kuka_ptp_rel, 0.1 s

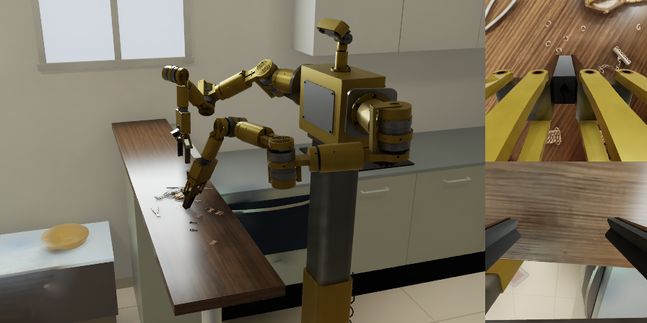R joints -47 41 85 -101 58 134 27, 433 -454 44, 2 1 -100, 5 -100 -1, 91. L joints 5 93 3 -56 -79 60 -17, 522 -62 18, 23 -41 -88, -87 -49 1, 0. Camera 946 1674 835, -33 -88 -34, -94 35 0

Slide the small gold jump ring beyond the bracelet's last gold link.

L: PTP_REL {A1 0.11, A2 -0.55, A3 -0.02, A4 -1.24, A5 0.58, A6 0.03, A7 -0.82}
